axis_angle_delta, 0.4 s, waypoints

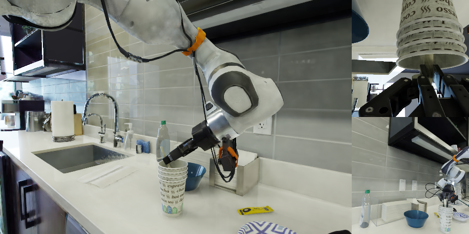R 508 -18 164, -24 77 -59, -96 -29 0, 11. Camera 83 -418 341, 75 66 -9, 66 -75 1

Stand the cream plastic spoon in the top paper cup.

position: 0.0 -0.1 0.2; rotation: -0.92 -0.28 0.28 0.2; gripper: 0.4
